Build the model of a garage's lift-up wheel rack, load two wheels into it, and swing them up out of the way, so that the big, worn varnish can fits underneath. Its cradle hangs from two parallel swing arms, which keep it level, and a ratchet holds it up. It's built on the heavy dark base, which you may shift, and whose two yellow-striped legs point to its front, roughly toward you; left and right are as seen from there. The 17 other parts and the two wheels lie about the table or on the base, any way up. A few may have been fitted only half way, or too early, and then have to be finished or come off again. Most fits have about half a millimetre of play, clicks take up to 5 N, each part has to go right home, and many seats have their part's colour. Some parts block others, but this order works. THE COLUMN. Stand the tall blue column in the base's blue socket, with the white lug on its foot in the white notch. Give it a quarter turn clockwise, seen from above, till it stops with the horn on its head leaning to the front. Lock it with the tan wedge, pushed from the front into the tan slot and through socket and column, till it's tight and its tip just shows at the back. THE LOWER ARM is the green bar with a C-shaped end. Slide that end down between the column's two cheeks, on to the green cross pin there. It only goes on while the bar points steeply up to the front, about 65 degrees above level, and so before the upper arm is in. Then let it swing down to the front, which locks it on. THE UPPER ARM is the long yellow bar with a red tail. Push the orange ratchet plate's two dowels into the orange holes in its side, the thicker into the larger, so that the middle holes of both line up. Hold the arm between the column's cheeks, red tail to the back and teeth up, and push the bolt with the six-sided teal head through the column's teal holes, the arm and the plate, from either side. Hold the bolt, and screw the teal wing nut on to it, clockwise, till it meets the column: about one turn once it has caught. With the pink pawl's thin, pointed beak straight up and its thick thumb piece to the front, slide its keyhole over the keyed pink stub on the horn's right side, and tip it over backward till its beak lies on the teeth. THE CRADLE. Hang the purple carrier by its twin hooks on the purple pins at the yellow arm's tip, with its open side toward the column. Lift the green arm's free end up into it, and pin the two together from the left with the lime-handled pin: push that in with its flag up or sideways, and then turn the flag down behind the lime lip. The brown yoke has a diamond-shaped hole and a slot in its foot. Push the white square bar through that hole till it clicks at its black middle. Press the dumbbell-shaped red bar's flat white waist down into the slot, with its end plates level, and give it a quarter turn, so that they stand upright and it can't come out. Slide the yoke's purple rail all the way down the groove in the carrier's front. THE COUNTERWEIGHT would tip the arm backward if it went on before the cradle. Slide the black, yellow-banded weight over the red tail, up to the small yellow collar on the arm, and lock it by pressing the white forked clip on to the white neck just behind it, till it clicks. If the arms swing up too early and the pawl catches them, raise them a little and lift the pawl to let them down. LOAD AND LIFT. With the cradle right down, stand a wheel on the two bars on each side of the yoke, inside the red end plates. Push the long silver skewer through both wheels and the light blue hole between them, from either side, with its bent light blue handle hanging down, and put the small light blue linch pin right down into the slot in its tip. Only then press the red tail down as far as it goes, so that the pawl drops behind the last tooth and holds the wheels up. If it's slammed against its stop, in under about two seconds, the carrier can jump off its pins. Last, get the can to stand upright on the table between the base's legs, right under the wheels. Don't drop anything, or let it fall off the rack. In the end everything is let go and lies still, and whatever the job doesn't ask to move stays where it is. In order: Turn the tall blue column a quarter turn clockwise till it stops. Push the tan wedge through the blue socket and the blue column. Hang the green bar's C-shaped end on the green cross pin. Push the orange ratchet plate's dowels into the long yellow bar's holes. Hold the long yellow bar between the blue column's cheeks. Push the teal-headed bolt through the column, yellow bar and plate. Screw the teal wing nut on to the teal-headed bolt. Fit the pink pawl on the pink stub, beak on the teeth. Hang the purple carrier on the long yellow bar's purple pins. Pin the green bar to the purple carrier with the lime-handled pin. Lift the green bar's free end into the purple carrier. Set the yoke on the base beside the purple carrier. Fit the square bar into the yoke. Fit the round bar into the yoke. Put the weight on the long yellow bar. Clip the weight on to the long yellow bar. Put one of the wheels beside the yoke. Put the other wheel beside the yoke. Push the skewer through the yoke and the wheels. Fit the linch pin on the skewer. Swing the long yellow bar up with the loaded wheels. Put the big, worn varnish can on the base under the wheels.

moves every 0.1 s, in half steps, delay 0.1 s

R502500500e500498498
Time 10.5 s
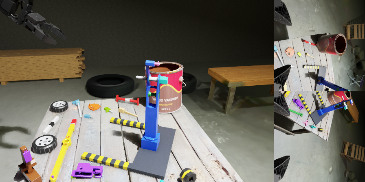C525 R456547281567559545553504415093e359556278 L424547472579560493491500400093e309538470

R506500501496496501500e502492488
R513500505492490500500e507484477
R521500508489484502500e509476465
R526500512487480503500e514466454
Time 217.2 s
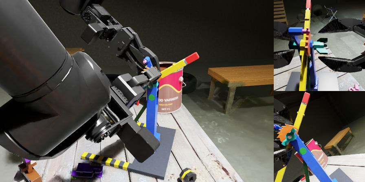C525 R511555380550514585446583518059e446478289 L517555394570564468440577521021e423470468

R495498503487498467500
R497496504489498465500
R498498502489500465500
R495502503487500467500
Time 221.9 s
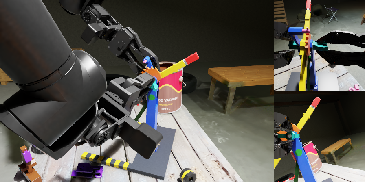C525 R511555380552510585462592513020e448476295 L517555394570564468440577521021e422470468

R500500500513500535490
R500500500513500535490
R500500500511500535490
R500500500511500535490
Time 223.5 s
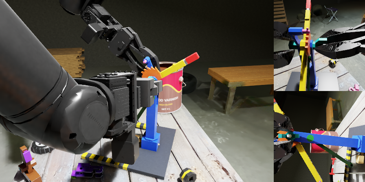C525 R511555381532524592405507531020e445481285 L517555394570564468440577521021e423470468

R500500502513500535490
R500500502511500535490
R500500500500500500490
R500500500500500500490
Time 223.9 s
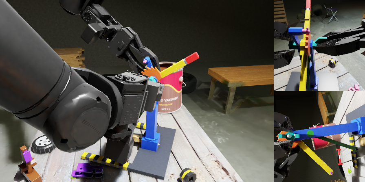C525 R511555381526524594406483530020e444482283 L517555394570564468440577521021e423470468

R500502500502500509490
hold
R500500500500500502514
R500500500500500502512
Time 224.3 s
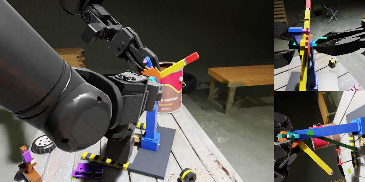C525 R511555381526524594406484530020e444483283 L517555394570564468440577521021e423470468

R500500500500500500510
hold
hold
hold
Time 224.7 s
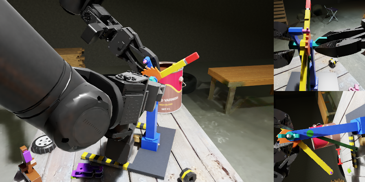C525 R511555381526524594406483530030e443482282 L517555394570564468440577521021e423470468

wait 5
R494492468e484492478
R479478414e455482441
R476476401e445480433
R487484444e467488462
R494492489
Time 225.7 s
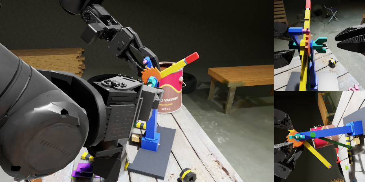C525 R508553368526524594406483530030e437480275 L517555394570564468440577521021e423470468

R498496502
hold
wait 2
L500500500498500498520
L500500502498500498520
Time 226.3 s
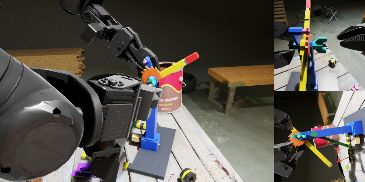C525 R507551367526524594406484530030e436480274 L517555394570563468440577521021e423470468

L500502502500500500517
L497508505502498502508
L497506504
L499504504
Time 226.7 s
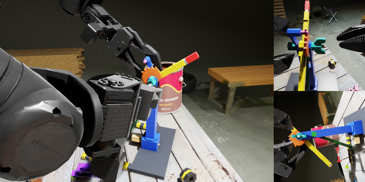C525 R507551367526524594406484530030e436480274 L517554394571563468440578520038e422470469

hold
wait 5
L488488508e490492510
L459462520e465470531
L437438530e445456548
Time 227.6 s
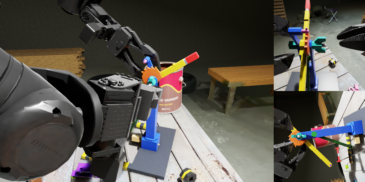C525 R507551367526524594406483530030e436480274 L515553395571563468440577520039e421469470

L444442525e449462540
L473470511e473482521
L493490503
hold
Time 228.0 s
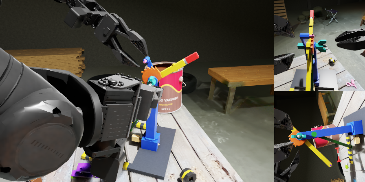C525 R507551367526524594406483530030e436480274 L507545398571563468440578520039e414463476

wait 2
R507502497500502500500e500500500
R526504493499510504500e502502500
R554510487498522508500e504504503
R576514479498532510500e505506503
R591522468497542514500e507508506
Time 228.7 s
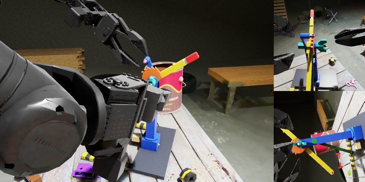C525 R515553365535526590411480540030e437480274 L506545399571563468440578520039e414463476

R599530457496548518500e507508506
R599540449495552523500e509510508
R592550440494556527500e509512508
R575558434493556531500e509512508
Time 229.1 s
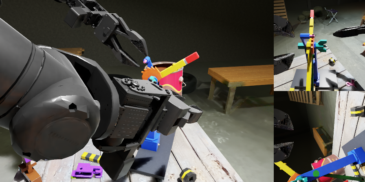C525 R535560354560536571435470570030e438481275 L507545399571563468440578520039e414463476

R553568432492554537500e509512508
R529574432493554543500e511512508
R502576443492550545500e511514508
R475576456492544549500e511514508
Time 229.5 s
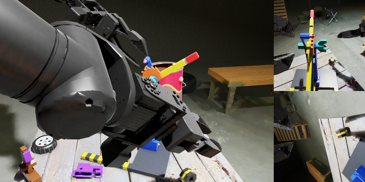C525 R543575340569559542478463590030e440483277 L507545399571563468440578520039e414463476

R449570471493538552500e509514508
R431556488495530552500e509512508
R418546501495522552500e509512508
R412530512496516548500e507512508
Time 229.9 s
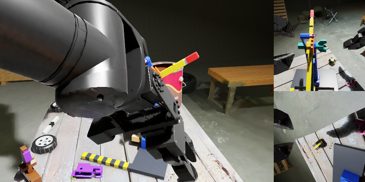C525 R531589334549585522516467593030e441486278 L507545399571563468440578520039e414463476

R410516520498510547500e507512506
R411504524499506543500e505512505
R424494523499502535500e505510505
R431490524500498529500e503508505
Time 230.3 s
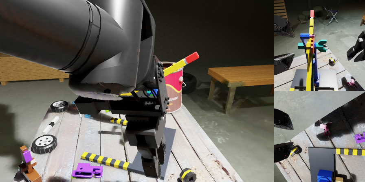C525 R512592338520596517531477592030e442488279 L507545399571563468440578520039e414463476

R447488519501498525500e504508503
R462490515500498518500e504508503
R480494508500498510500e502504502
R491498502e500502500
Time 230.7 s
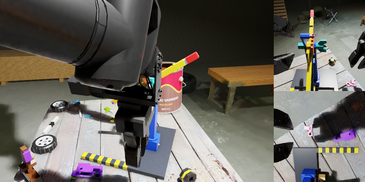C525 R501589341504598518532482593030e443489280 L507545399571563468440578520039e414463476

hold
hold
R500504498
R500504498
hold
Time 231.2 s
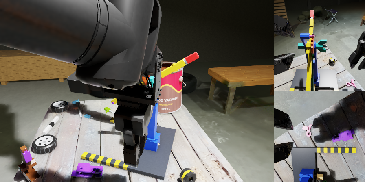C525 R501589342503598518532482593030e443489280 L507545399571563468440578520039e414463476

hold
R501512496499504504500e503506505
R501540486493514513500e517522524
R497572477487522524500e531540547
R492588478486524530500e536554561
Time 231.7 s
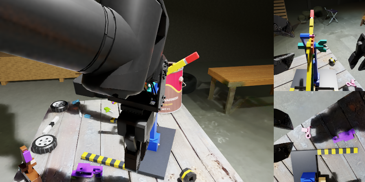C525 R501594340498599515539487591030e445492283 L507545399571563468440578520039e414463476

R489584483486522528500e530556560
R492558490490516518500e518542541
R495528497496506507500e506518518
R500508498
